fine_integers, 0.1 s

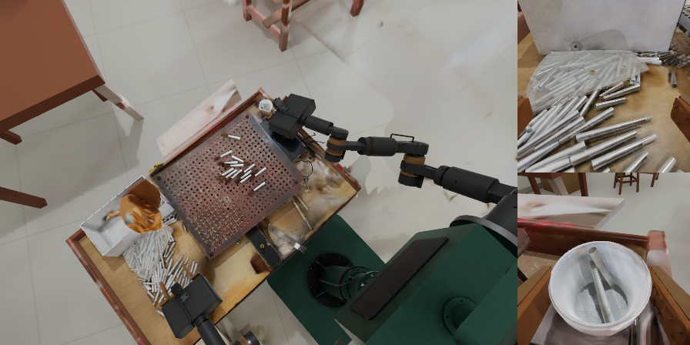R 673 -144 63, 88 23 -41, 24 -97 -3, 45. L 436 428 76, 93 1 -36, 0 -100 -3, 72. Camera 316 202 1016, 20 -17 -96, -65 -76 0
67260,-14417,6294,-24990,-2709,-16073,4531,43552,42761,7585,-25719,189,-17654,7198

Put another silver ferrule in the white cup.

67269,-14426,5929,-25000,-2705,-16081,3865,43627,42696,7783,-25720,186,-17655,7198
